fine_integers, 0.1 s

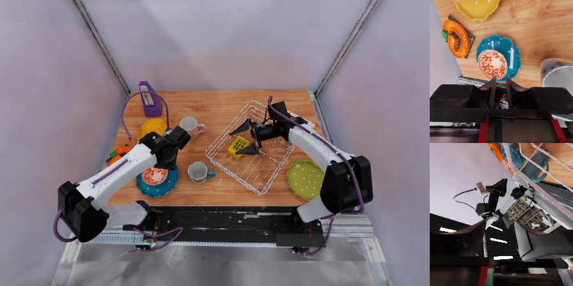R 253 -50 237, -9 93 -35, -67 -31 -68, 73. L 198 235 140, 37 28 -89, -3 -95 -31, 24. Camera -113 11 855, 51 3 -86, 2 -100 -2
25278,-4976,23718,-18564,6499,5701,7291,19842,23536,14042,-27841,1280,-5325,2414

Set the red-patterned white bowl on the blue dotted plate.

done
